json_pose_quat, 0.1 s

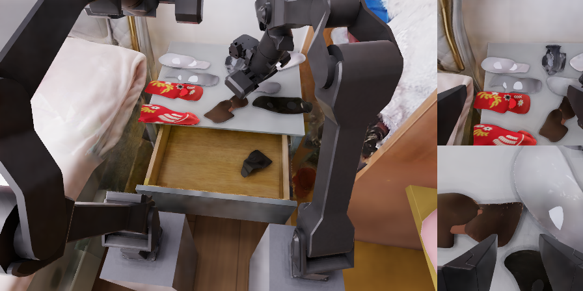R 417 -29 376, 18 23 -96, 79 -61 0, 34. L 349 161 611, 75 -1 -66, -1 -100 0, 86. Camera -108 0 879, 55 6 -84, 11 -99 0
{"right": {"position": [0.417, -0.029, 0.376], "rotation": [0.067, -0.889, -0.434, -0.131], "gripper": 0.034}, "left": {"position": [0.349, 0.161, 0.611], "rotation": [0.003, 0.910, -0.002, 0.414], "gripper": 0.086}}

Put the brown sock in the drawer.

{"left": {"position": [0.349, 0.161, 0.612]}}
